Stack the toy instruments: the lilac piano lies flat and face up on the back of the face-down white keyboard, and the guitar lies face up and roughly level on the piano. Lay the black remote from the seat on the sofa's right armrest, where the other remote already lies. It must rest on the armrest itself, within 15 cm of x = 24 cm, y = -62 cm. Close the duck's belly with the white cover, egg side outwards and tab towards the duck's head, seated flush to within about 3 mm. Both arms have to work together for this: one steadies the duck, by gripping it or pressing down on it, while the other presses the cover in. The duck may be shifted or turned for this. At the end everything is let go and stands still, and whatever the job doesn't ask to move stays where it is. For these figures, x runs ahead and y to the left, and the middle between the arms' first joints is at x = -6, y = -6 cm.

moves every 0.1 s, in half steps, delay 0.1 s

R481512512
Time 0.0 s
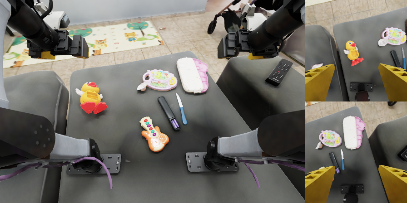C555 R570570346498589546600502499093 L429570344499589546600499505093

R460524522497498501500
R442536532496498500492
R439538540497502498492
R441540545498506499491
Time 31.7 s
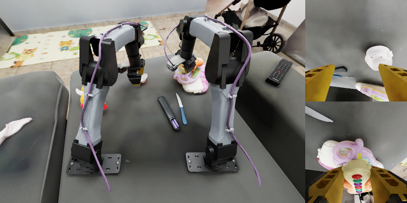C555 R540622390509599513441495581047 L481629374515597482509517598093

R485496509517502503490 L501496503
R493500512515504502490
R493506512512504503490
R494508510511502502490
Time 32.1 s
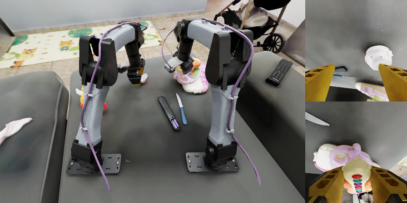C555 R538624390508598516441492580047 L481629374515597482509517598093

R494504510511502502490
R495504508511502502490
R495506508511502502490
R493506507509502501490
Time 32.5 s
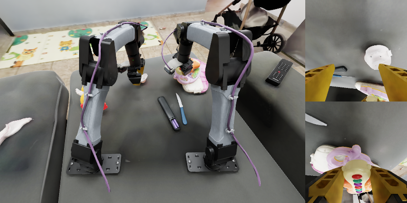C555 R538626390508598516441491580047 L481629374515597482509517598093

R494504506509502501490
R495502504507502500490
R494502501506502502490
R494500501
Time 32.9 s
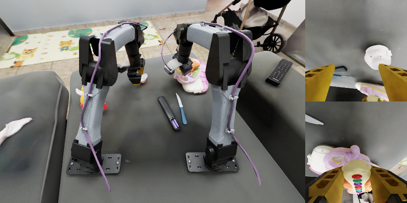C555 R538627391508598518441490580047 L481629374515597482509517598093

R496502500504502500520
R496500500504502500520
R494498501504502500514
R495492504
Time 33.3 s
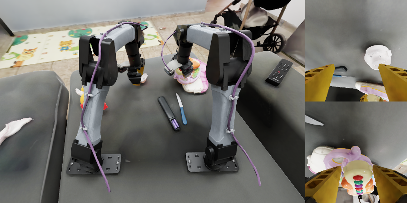C555 R538628390508598518441490580066 L481629374515597482509517598093

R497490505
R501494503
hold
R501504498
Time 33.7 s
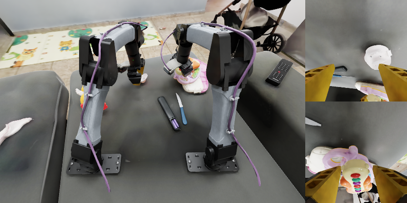C555 R537626391507598521442487580066 L481629374515597482509517598093

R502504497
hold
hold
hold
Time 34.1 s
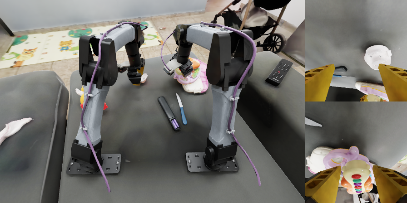C555 R537627391507598520442488581066 L481629374515597482509517598093

hold
R501488498
R501476498
R502462497
R505448496
R507422493
R507406488
R508400484
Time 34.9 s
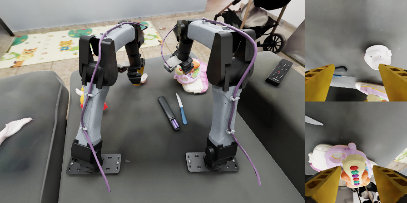C555 R537621392507597522442486580066 L481629374515597482509517598093

R509404478496502500500
R506432461491512504500
R503462447489524507500
R497488434488536511500
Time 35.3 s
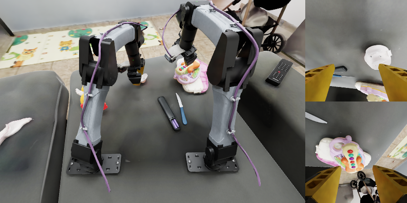C555 R537607392506597525444482581066 L481629374515597482509517598093

R490504430490544515500
R482514427491550518500
R476516440496554521500
R473516452501556524500
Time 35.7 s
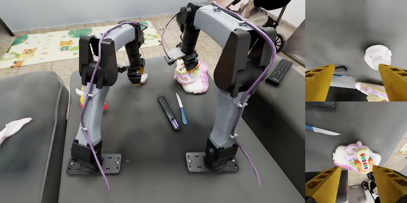C555 R537607380507598518463486592066 L481629374515597482509517598093

R470516457503556525500
R469514459505556527500
R469514459505556527500
R469514459505556527500
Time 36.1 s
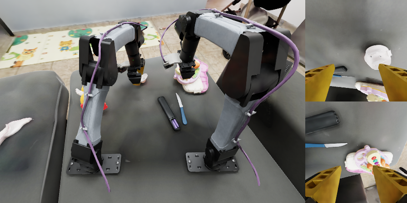C555 R535610370504598517489484598066 L481629374515597482509517598093

R469514459504556528500
R468514461504558528500
R468514461504558528500
R466514460505558527500
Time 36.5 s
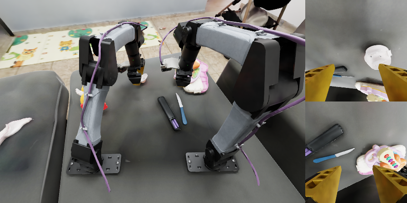C555 R532613361500598518517483597066 L481629374515597482509517598093

R468514461505558527500
R468514461505558527496
R469514464504558528500
R469514464504558528500
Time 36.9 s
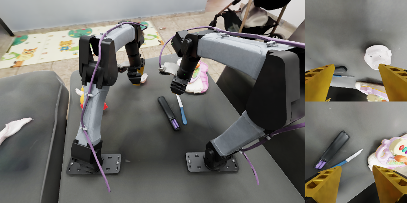C555 R530615352497598520544483588064 L481629374515597482509517598093

R469514464504558528500
R468514461504558528500
R468514461502558527500
R470514462503558525500
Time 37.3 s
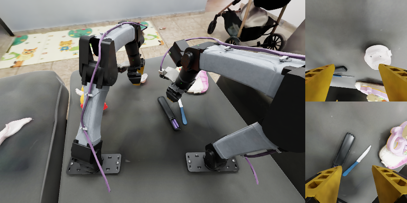C555 R527618343493597523567488573063 L481629374515597482509517598093

R470514465503558525500
R475514468504556524500
R480512476503552521500
R485510486504546517500
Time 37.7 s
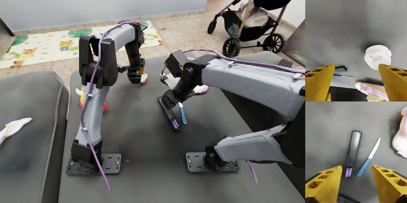C555 R523621334488596524583496555063 L481629374515597482509517598093

R489514498505534510500
R493516507506524506500
R496518514505516503500
R497516517506512502500
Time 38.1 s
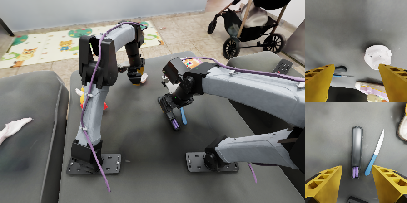C555 R522623331487596526591501542063 L481629374515597482509517598093

R495518516506508502500
R496520514504506500500
R497516512504504500500
R496510514
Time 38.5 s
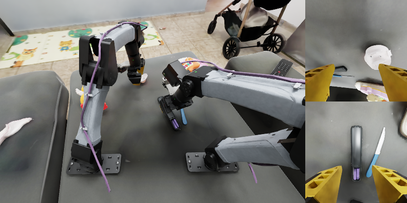C555 R522626331487595527592502539063 L481629374515597482509517598093

R496506514
R496504514
R497504512
R498506511
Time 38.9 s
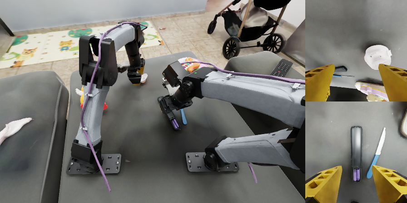C555 R521626331486595528592502538063 L481629374515597482509517598093

R499506509
R498506506
R501508503
R500506500
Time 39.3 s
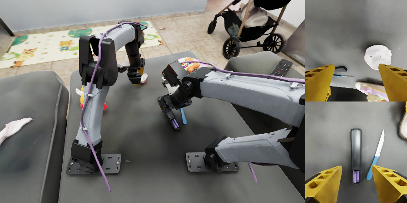C555 R521626333487595529593501538063 L481629374515597482509517598093

hold
hold
hold
R496524502
R492544505
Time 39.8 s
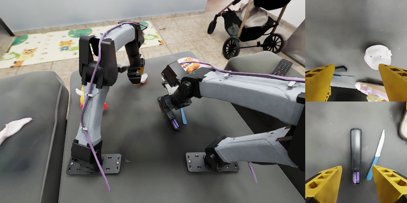C555 R521627333487595529593501537063 L481629374515597482509516598093

R492540505
R494536506
R493528512505500503500
R495532508
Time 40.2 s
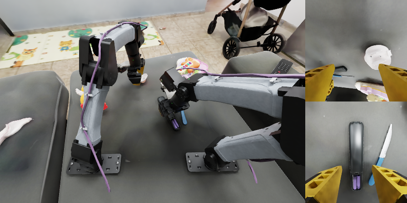C555 R521634332489596527593500538063 L481629374515597482509516598093

R496524507
R495518508
R495514508505500503500
R496516507
